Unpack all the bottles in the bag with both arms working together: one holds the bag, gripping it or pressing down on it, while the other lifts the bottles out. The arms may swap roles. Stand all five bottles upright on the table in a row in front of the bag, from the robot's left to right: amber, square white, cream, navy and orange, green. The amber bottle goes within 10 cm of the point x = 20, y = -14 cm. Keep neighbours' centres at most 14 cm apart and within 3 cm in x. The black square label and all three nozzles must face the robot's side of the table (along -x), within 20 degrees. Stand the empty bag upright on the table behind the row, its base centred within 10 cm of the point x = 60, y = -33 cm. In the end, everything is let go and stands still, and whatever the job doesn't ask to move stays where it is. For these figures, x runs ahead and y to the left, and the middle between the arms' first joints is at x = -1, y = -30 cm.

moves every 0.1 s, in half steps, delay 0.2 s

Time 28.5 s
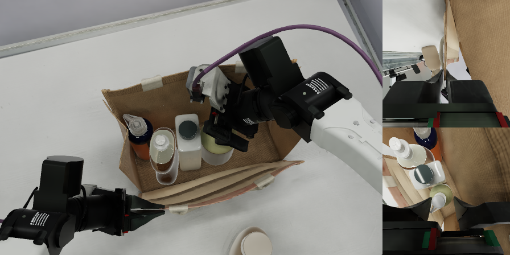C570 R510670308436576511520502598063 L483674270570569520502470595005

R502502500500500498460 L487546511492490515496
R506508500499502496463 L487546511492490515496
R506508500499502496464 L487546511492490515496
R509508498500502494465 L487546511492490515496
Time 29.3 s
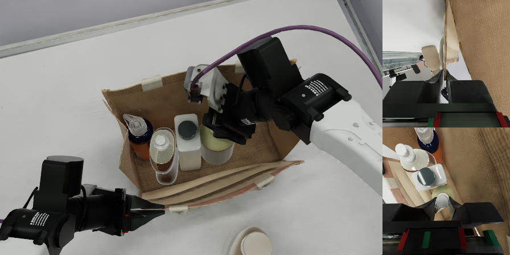C570 R509669308434575512519502598034 L483674270570569520502470595005

R509490496498502493490 L487546511492490515496
R509468496498500493490 L487546511492490515496
R516444494500502494490 L487546511492490515496
R523420491501502494490 L487546511492490515496
R527392490507504498490 L487546511492490515496
R526364496514506503490 L487546511492490515496
R524334504522508510490 L487546511492490515496
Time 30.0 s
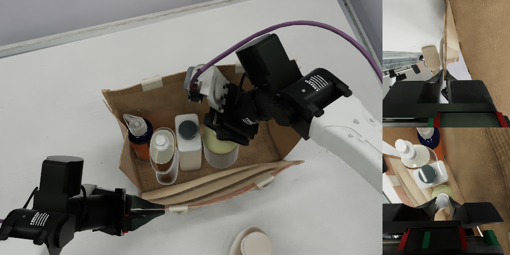C570 R512668306440579507520506598034 L483674270570569520502470595005

R517352506524506512490 L487546511492490515496
R525338500525508515490 L487546511492490515496
R533320492527510517490 L487546511492490515496
R531340491523510516490 L487546511492490515496
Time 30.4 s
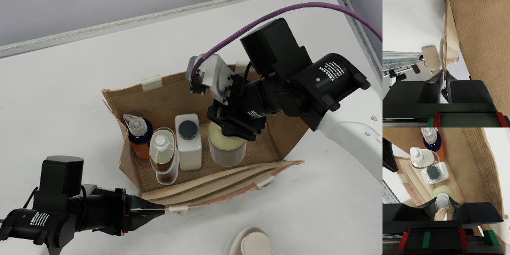C570 R513657306440579510521504598034 L483674270570569520502470595005

R538318489528512519490 L487546511492490515496
R533352490525510517490 L487546511492490515496
R545340470522514518490 L487546511492490515496
R555330452522516520490 L487546511492490515496
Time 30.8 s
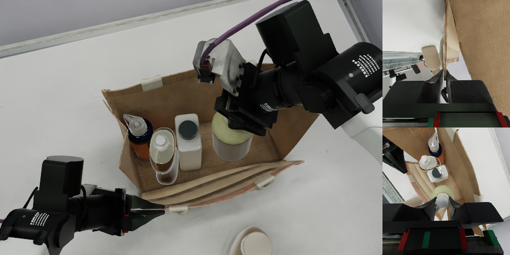C570 R515643305438577515524501597034 L483674270570569520502470595005

R550348457520516519490 L487546511492490515496
R562358450520516519490 L487546511492490515496
R571376448518516517490 L487546511492490515496
R580392444515516514490 L487546511492490515496
